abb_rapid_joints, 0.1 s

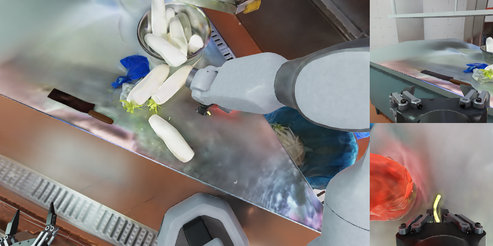R joints -115 -76 40 93 -49 34 1, 506 -275 15, 8 -12 -99, -56 82 -15, 13. L joints 99 -62 -73 -135 -41 35 22, 420 330 197, 93 -26 -27, -27 -96 1, 90. Camera 282 -60 770, 27 -14 -95, -47 -88 0
T_ROB_R: MoveAbsJ [-114.5,-75.8,39.9,93.4,-48.8,33.6,0.6], vmax, fine, tool0;
T_ROB_R: g_MoveTo 13.3;
T_ROB_L: MoveAbsJ [98.8,-61.9,-72.7,-134.9,-41.1,35.0,21.9], vmax, fine, tool0;
T_ROB_L: g_MoveTo 89.8;

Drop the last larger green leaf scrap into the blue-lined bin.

T_ROB_R: MoveAbsJ [-112.4,-75.4,39.7,95.3,-49.8,33.5,0.9], vmax, fine, tool0;
T_ROB_R: g_MoveTo 0.0;
